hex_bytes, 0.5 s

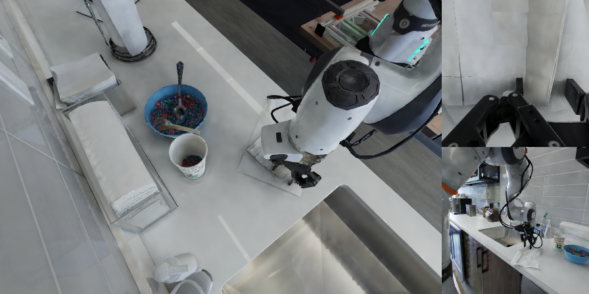R 163 557 197, 0 100 0, 70 0 -71, 50. Camera 739, 0 90 45, 100 0 0

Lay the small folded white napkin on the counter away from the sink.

8097FA7B37F280E7FDE1F
